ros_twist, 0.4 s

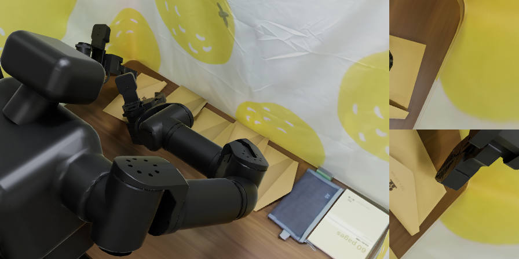R 444 187 69, 61 59 -53, 77 -61 21, 71. L 511 303 51, 63 0 -77, 30 -92 24, 0. Camera -218 -544 1056, 51 41 -76, 63 -78 0

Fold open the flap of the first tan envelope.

right_twist: {linear: {x: 0.028, y: 0.114, z: -0.045}, angular: {x: 0.00, y: -0.03, z: -0.09}}
right_gripper: {position: 0.070}
left_twist: {linear: {x: 0.006, y: -0.003, z: -0.043}, angular: {x: -0.01, y: -0.18, z: -0.01}}
left_gripper: {position: 0.000}
